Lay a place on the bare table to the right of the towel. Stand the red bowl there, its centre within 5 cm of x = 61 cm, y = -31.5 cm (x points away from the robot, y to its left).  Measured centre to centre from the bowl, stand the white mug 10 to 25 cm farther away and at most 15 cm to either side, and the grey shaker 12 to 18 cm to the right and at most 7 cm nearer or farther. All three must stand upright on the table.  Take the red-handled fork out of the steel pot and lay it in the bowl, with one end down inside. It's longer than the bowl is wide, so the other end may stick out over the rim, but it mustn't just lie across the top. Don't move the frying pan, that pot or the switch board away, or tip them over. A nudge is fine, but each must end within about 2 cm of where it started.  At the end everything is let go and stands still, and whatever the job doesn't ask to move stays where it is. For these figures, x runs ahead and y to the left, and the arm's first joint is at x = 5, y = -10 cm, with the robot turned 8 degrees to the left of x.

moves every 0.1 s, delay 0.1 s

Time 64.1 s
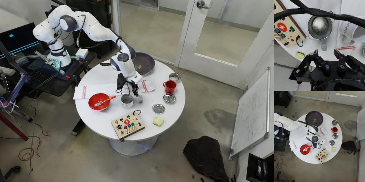C550 R497738451525597501498499600069e393633519

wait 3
R502508499
R504515499
R508527499
R512536497
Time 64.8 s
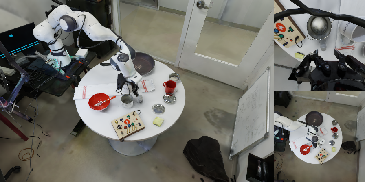C550 R496739452525597502498498600069e393634519

R514536495
R517535492497500499500
R518530490497500498500
R519526490497501497500
